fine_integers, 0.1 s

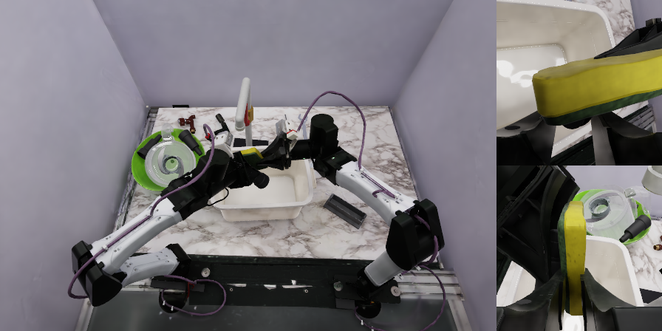R 282 58 299, -14 99 -6, 98 14 11, 13. L 255 85 265, 77 -47 -44, -14 -79 60, 36. Camera -162 30 974, 53 8 -85, 10 -99 -3
28193,5801,29935,-10884,-13979,-11574,1282,25529,8541,26535,22276,1945,11205,3633

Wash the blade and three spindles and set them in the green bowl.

28512,2957,25538,-11028,-13818,-10789,0,25515,8541,26519,22283,1942,11197,0
